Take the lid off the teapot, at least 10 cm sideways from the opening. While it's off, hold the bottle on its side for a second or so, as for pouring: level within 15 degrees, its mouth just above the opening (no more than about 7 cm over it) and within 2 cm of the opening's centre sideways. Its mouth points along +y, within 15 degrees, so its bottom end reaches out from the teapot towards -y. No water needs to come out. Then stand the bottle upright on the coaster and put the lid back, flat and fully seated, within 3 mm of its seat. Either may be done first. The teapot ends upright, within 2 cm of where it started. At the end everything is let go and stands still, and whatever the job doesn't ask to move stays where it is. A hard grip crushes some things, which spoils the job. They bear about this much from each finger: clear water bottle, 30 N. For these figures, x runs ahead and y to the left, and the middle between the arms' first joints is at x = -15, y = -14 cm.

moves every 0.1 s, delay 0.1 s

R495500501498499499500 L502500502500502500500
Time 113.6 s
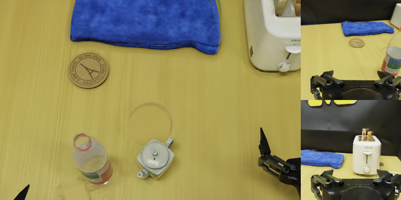C567 R565694327488526596599499512103e576674164 L437697302527558577595496469104e441663158

R490501503497498499500 L503500504500504500500
R479499506494496498500e527506515 L506500509500509500500e459492508
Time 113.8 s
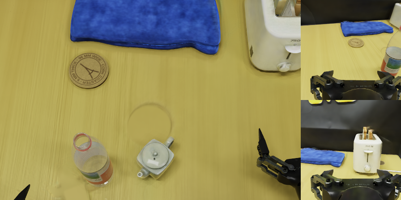C567 R563695327487529595599499514103e579674166 L438697303529558576594496467104e437663159

R471500508491495497500e533510525 L509500513500512501500e447491515
R464496510491493496500 L508503513499514502500
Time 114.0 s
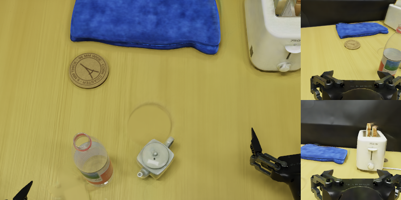C567 R558696328485537592599497517103e583676170 L439696306536558573591497458104e428662162

R462497510490493496500 L510501514500515500500
R470496509492495497500 L507500513500511501500
